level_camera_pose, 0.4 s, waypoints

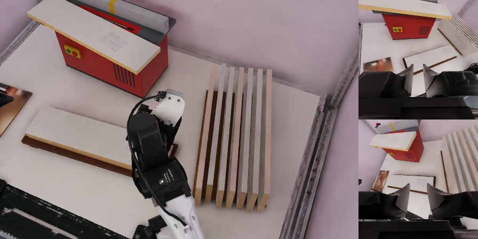R -69 786 540, 0 35 94, 94 33 -12, 45. L -460 813 657, 65 32 69, 75 -17 -64, 24. Camera 1073, 0 82 58, 100 0 0
R483697385500535594594533488045 L385703414565532569575483436024

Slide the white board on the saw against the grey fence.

R484698395498521598600501502044 L392703423566526571569517430000
